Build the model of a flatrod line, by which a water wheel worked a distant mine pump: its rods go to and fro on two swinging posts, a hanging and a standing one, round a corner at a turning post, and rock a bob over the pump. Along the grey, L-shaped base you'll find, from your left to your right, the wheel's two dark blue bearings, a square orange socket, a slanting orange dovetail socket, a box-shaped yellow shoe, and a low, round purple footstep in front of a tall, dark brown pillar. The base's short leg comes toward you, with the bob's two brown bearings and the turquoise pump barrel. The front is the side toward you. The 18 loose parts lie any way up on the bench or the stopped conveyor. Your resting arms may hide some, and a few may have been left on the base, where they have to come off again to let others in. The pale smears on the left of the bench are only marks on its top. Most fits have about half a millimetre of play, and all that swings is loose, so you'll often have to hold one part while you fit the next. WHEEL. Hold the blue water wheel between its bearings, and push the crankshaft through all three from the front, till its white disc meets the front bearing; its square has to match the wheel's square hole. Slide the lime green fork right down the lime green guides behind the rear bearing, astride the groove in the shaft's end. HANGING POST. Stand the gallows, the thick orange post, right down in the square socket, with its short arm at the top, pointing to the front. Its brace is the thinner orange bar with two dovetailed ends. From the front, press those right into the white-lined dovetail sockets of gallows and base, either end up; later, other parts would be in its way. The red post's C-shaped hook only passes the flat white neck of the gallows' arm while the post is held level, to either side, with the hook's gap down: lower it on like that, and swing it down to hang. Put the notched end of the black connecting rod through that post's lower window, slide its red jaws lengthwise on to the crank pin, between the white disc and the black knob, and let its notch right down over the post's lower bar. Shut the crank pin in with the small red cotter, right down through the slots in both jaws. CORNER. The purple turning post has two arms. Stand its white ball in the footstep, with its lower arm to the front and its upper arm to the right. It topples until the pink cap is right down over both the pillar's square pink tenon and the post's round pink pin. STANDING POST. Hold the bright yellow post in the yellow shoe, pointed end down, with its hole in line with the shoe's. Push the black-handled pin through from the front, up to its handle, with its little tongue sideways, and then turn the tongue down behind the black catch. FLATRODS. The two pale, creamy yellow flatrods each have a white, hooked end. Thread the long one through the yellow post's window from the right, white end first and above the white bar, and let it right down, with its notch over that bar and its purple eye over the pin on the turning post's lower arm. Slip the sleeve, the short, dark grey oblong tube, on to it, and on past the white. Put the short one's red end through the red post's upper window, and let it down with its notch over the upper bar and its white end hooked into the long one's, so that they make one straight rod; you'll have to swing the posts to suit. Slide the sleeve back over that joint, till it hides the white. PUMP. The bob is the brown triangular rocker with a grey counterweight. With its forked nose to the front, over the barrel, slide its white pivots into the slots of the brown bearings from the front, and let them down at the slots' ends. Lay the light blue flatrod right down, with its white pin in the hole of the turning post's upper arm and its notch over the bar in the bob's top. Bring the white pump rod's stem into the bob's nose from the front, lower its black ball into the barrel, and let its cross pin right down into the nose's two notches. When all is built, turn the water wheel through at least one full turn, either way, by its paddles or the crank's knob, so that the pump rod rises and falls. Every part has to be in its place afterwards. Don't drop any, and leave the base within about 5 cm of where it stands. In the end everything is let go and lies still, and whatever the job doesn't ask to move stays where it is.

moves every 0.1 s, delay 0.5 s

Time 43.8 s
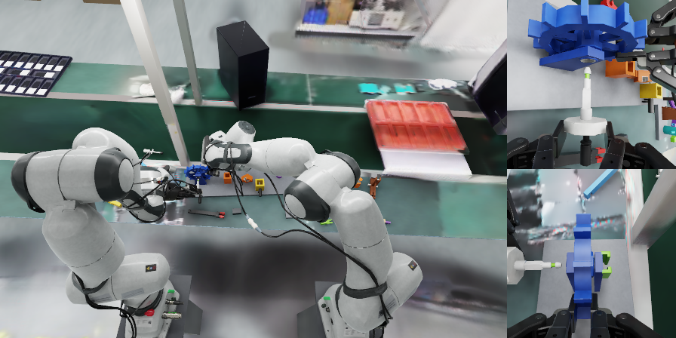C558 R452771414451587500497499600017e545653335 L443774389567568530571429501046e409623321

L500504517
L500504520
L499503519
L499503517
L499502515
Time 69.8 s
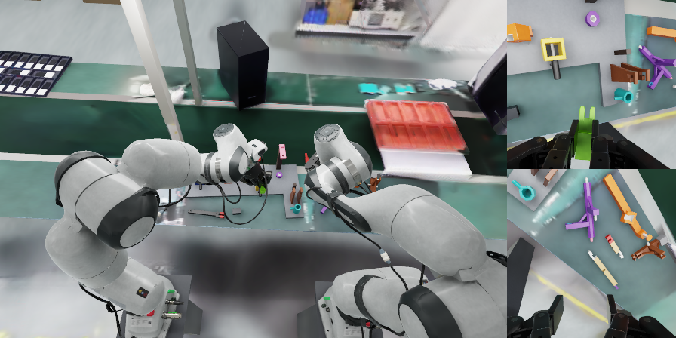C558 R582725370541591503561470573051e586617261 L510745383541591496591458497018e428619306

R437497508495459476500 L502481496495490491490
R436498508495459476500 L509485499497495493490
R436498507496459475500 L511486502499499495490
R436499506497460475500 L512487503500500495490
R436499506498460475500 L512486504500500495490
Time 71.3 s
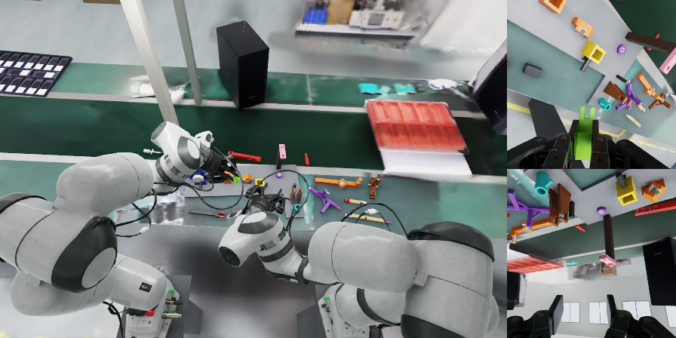C558 R519720369535544583408499540051e578616268 L486729384561579503566447553018e414615286

R463503498508458479500 L500503500
R473500500508461481500 L500503500
R480498501508464483500 L499503500
R488495499507473489500 L499502500
R492494497505480494500 L499502500
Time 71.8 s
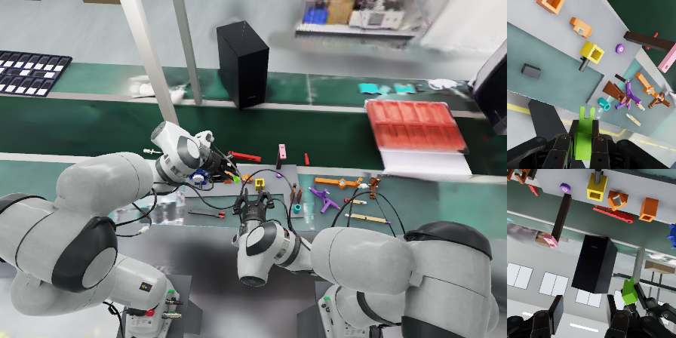C558 R501722369497532595404527488051e577616268 L486729384561579503566446552018e415615286

R493493495503488499500 L500502500
R492492494501493502500 L500502500
R492492495500496503500 L500502500
R492492495500497504500
R492492495500497504500
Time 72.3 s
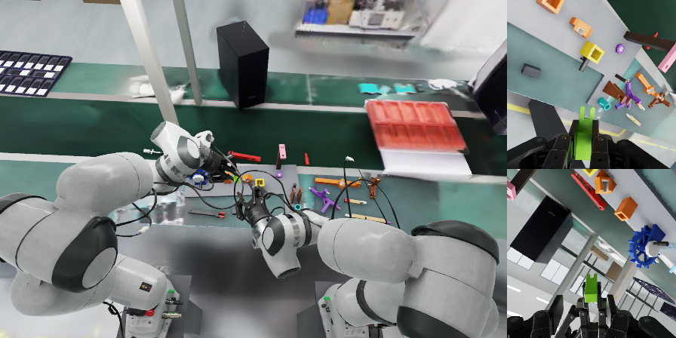C558 R493725371462528588430553452051e578616269 L486729384561579503566446552018e415615286

R492492496500497504500
R493493496499497503500
R495495496499498503500
R496496497
R497498499
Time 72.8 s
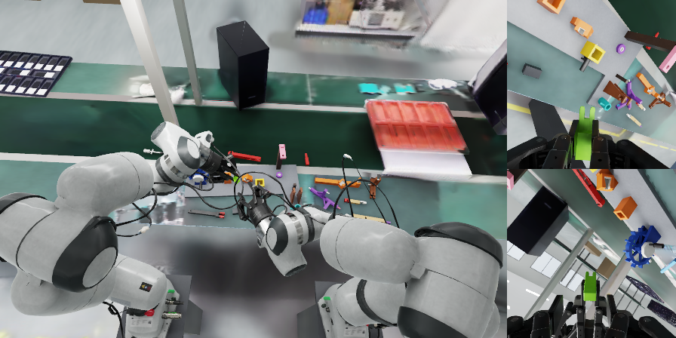C558 R493725370458528586434556450051e579616268 L485730384561579503566447552018e415615286

hold
hold
R500502501
R500502501
R500502501
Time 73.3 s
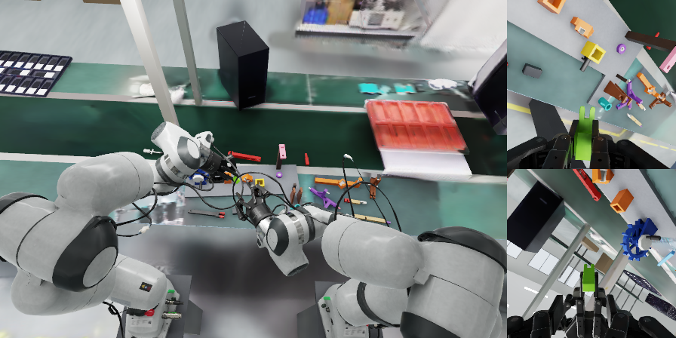C558 R492723369455527585434553448051e579616267 L485730384561579503566447553018e415615286

R500502500
R500502500
R500502500
R500502500
R500502500
R495503505499502498500
R491505510498504497500
R486508520498505497500
R482512530498505497500
R483515533498504497500
R485517534499504497500
R489515526499503497500
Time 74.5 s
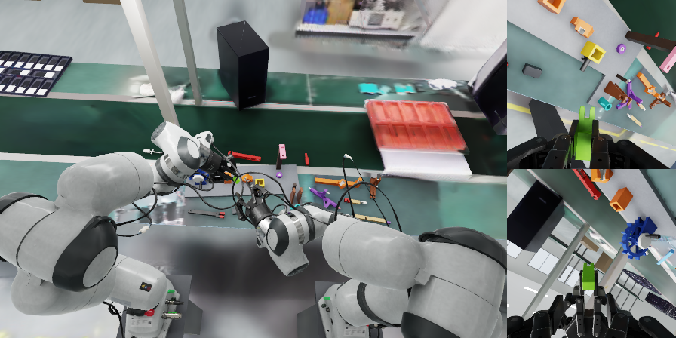C558 R492722369454527585433553447051e579616267 L485730384561579503566447552018e415615286

R492512519500502497500
R494507513
R496503510
R497501509
R497500509
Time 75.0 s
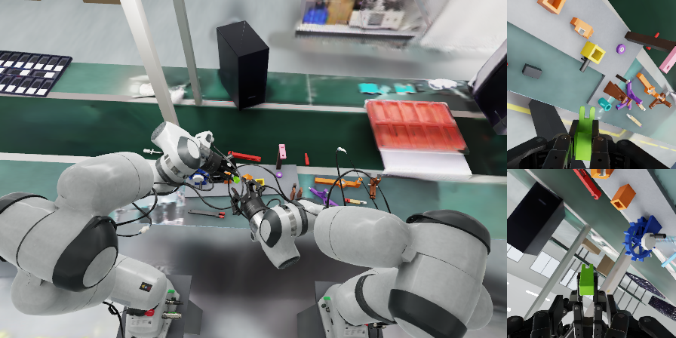C558 R487724375457528586432552449051e576616275 L485730384561579503566447552018e415615286

R497501507
R497503505
R497503502500500500460
R498503500500500500460
R499501499500500500460
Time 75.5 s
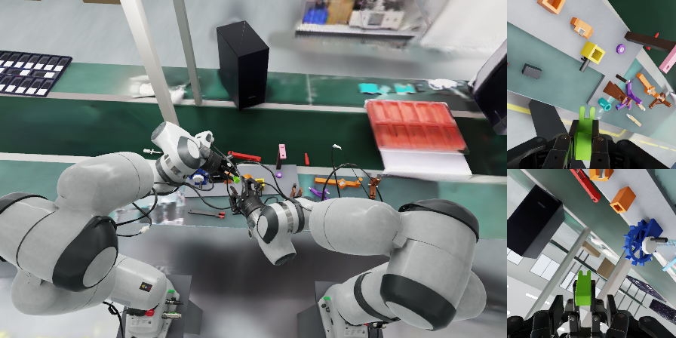C558 R486726378458529586432553449051e574616280 L485730384561579503566447552018e415615286

R500499499500500500466
R500498498500500500481
R500498498500500500482
R500498498500500500482
R500498498
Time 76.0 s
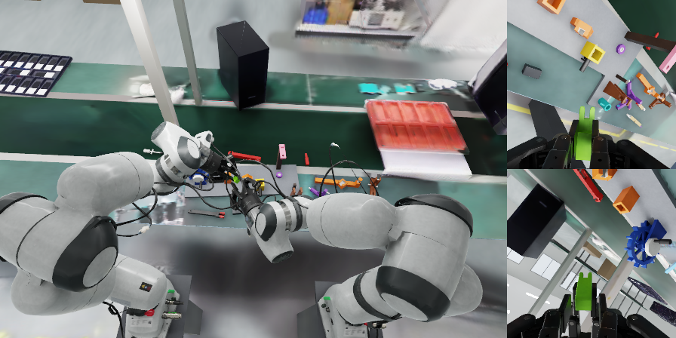C558 R486726380459529586433554450026e573616283 L485730384561579503566447552018e415615286

R500498498
R500498498
R500498498
R500498498
R500498498
R500498498
R500498498
R500498498
R500498498
R500498498
R500498498
R500498498
R500498498
R500498498
R499498498
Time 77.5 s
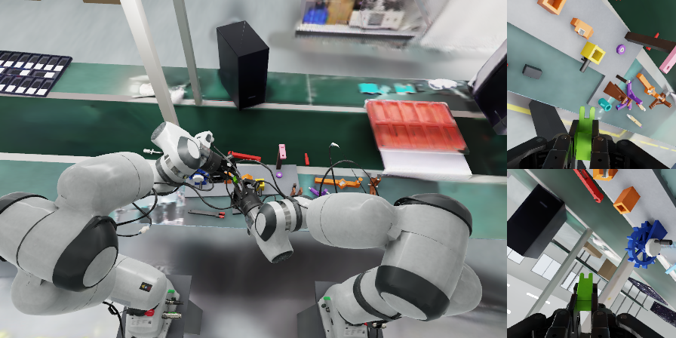C558 R486727380459529586433554450018e573616283 L485730384561579503567447552018e415615286

R499498499
R499499499 L500500501500499500514
R499499499 L500500501500499500514
R499499499 L500500501500499500514
L499500501500499500508
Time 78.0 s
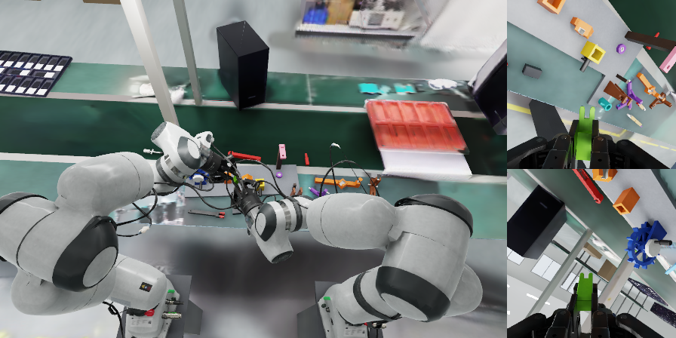C558 R486727380459530586433554450018e573616282 L486730384561579503567447552018e415615286

R504501503 L498501500
R506504504 L498501500
R506505504 L498501500
R506505504 L498501500
R505505504 L498501500
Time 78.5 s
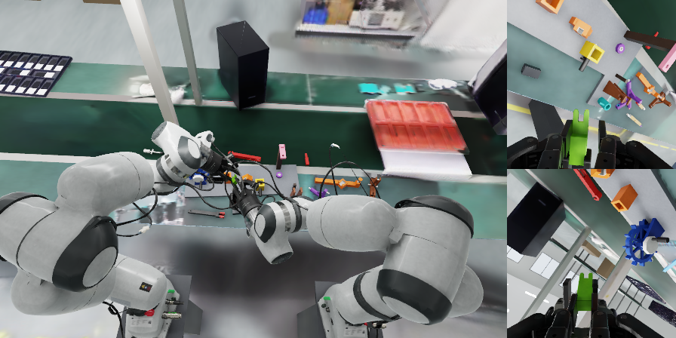C558 R484725378458529586433555449018e573616282 L486730384561579503567447552032e415615286

R503504503 L498502500
R501503502 L498502500
R499502501 L499502499
R499502500 L499502499
R499502500 L499502499
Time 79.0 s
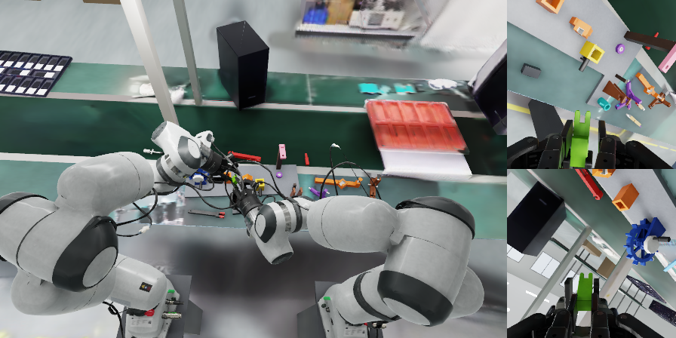C558 R485725379458529586433555450018e573616281 L486730384561579503566447553032e415615286

R499502500 L499501499
R498502500
R498502500
R498502500 L498498500
R498502500 L496495500
R498501501 L493492499
L491489499
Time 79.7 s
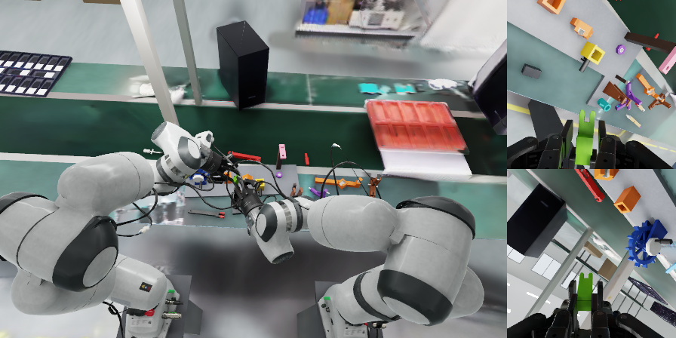C558 R486726379459529587433555450018e574616281 L486730384561579504566447553032e415615286

R498499501 L486481498
R498499501 L481473497
R498498501 L479470495
R498498501 L479470494
R498499501 L485477493
L489484492
L492491492
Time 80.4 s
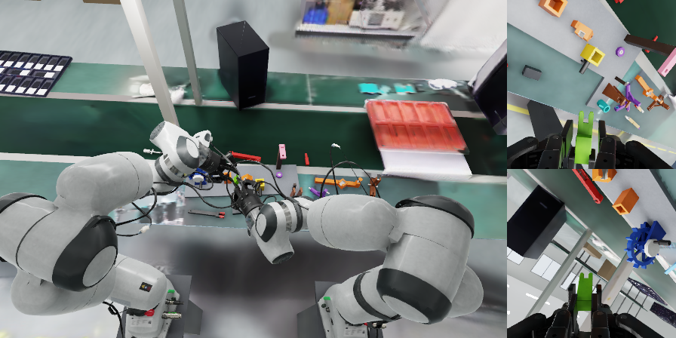C558 R486726379459529586433554450018e573616282 L484729385561579504565446554032e414615285

L493494491
L493494492
L493494492
L493494493
L495494495
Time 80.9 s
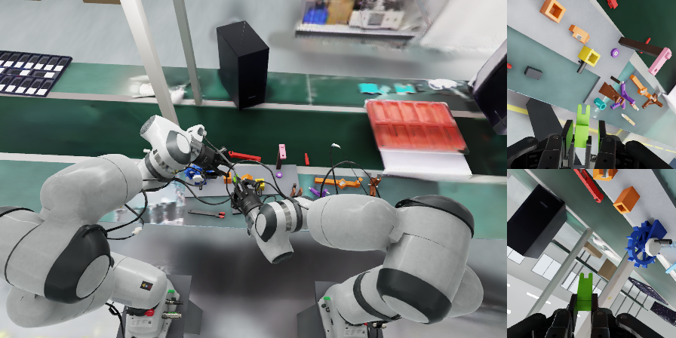C558 R486726379459529587433554450018e573616282 L480723386562578505565445553032e412615281

L497497497
L499499498
hold
hold
hold
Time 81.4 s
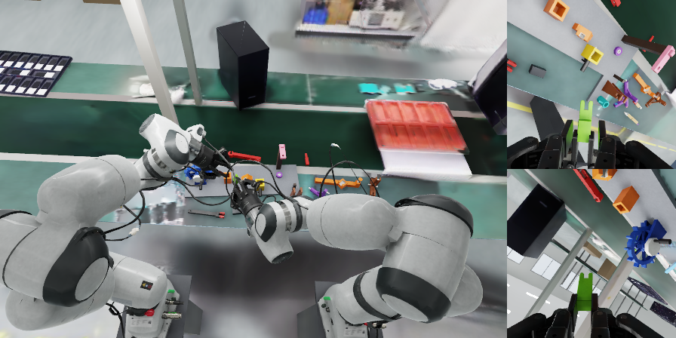C558 R486726379459529586433554450018e573616282 L479722384561579504566447553032e412615279

hold
hold
hold
hold
hold
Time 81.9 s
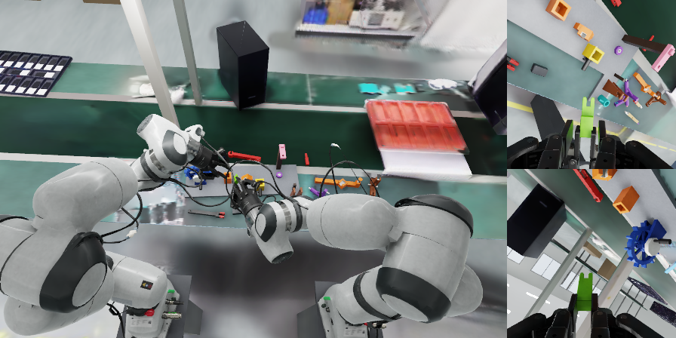C558 R486726379459529586433554450018e573616282 L478721383561579504566447553032e411615277

hold
L492498501
L483495501501501501500
R498498501499504501490 L458493500502501503500
R495496503498509502490 L437489499503502504500
R486496512494521504490 L420490497504502505500
R476498519491530504490 L413493494505502504500
R463504530485535502490 L412500492505503504500
R455512538479536502490 L414505491504504504500
R450522547471535502490 L416509492503504505500
R447529553466533503490 L417511494503504505500
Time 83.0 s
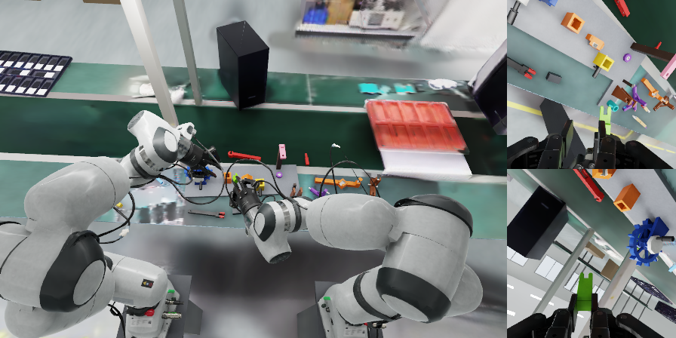C558 R485725380463529588428552453018e572616284 L466721384557582503569450552032e410615275

R444533556462529506490 L417513495502504505500
R441534556459526508490 L417515497501504504500
R439535555457520512490 L416517500499504504500
R437535553456515515490 L415519503498505504500
R438536549458509519490 L420519506497505503500
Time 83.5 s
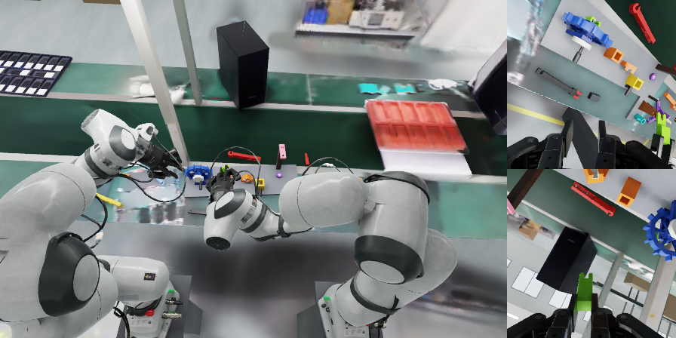C558 R475720389497540592411541479018e565620297 L434721383551586504573454550032e408616269

R440537544460505521490 L424519508496505503500
R451537531468501519490 L442516508496504502500
R461535519476499516490 L457512508496504501500
R472540507484498511490 L476508508497504501500
R478542498490498508490 L488504507499504500500
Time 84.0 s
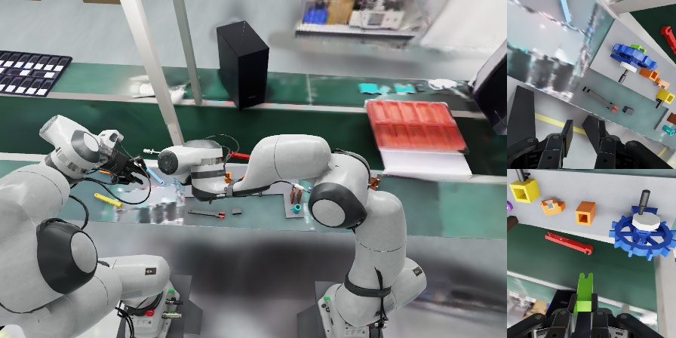C558 R455731412516581557403522496018e550642328 L398727378544590505577459548032e407616273

R482533494494497506490 L494502506500504500500
R484524494496497505490 L497501505501504499500
R487509498497497505490 L497500504501503499500
R489497500498498505490 L497501504501503500500
R489491501498498505490 L497501504
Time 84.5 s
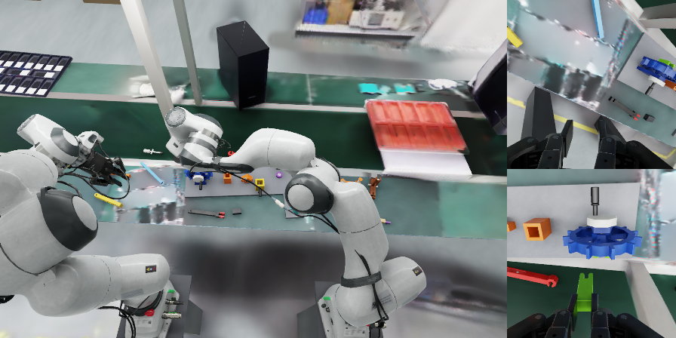C558 R444748424504596529400505497018e543666341 L380731378542591500579464550032e404615284

R490489500498498504490 L498502504
R490490500498498504490 L499502503
R490490500498498504490 L500501502
R492492499498498504490
R495495499499498502490
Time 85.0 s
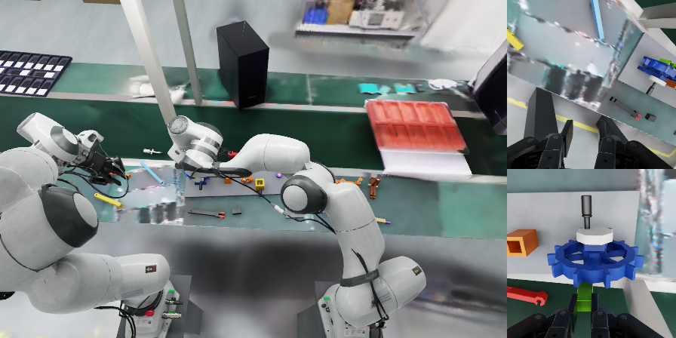C558 R442759422502597526400504496018e541672343 L379731379542591499580464548032e404615286

R498498498 L502498500
L502498500
L502499500
L502499500
L502499500
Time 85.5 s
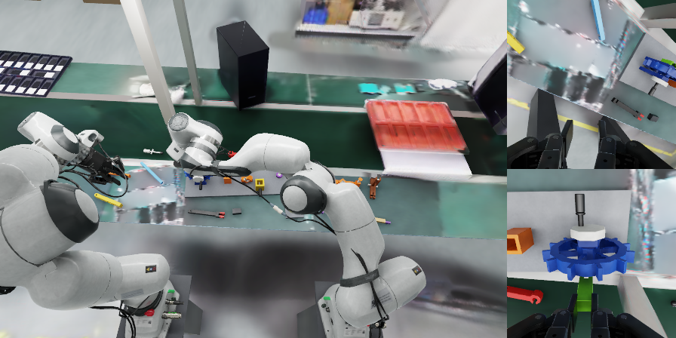C558 R440757423499597525400500495018e541672343 L378732380541591498581464547032e404615288

L502499500
L502499500
R502503500499500500490 L502499500
R502506500 L502499500
R502506500
R501506500
R500505499
R500505499
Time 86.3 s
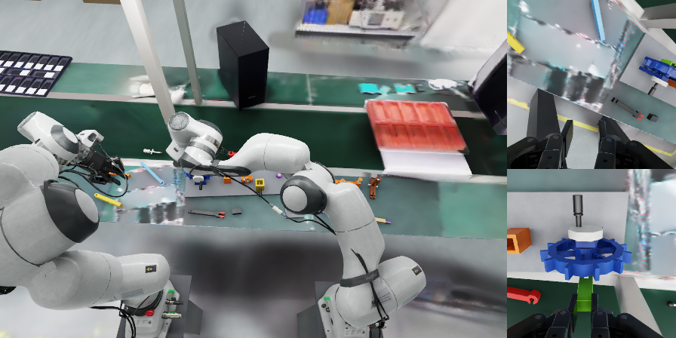C558 R440756422498597524400500494018e541672342 L378732380542591499581464547032e404615288

R500505499
R500505499
R500504499
R499503500
hold
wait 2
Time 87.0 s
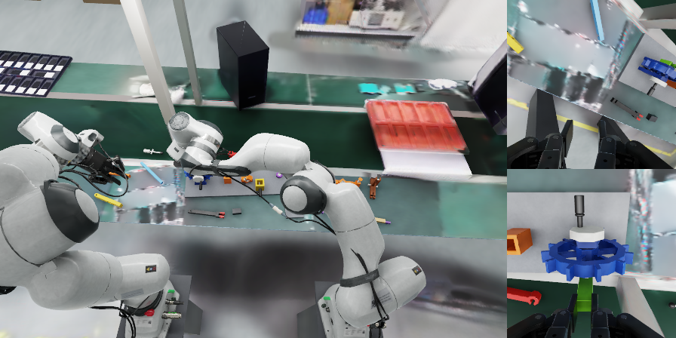C558 R440757422499597524400500494018e541672343 L379732380542591499580464547032e404615288

hold
hold
hold
hold
hold
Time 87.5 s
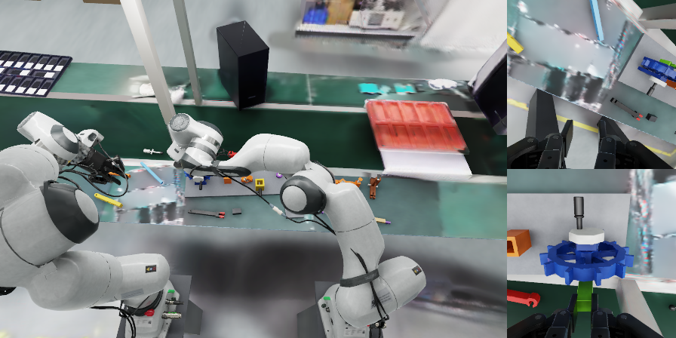C558 R440758422499597524400500494018e541672343 L379732380542591499580463547032e404615288

R500501501
R500502501
R500503501
R500505501499500500490
R500506501
R499506500
R499505500
R500504500
R500503500
R500503500
R500502500
hold
